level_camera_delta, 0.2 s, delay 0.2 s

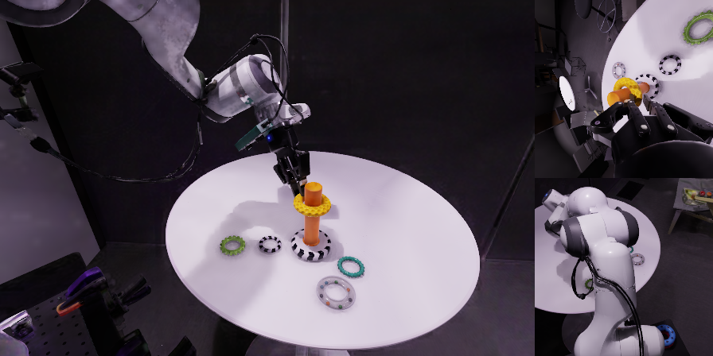R 77 350 565, 31 80 -51, -44 60 67, 23. Camera 507, -1 48 88, 100 1 0

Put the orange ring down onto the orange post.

R507588505498500497487
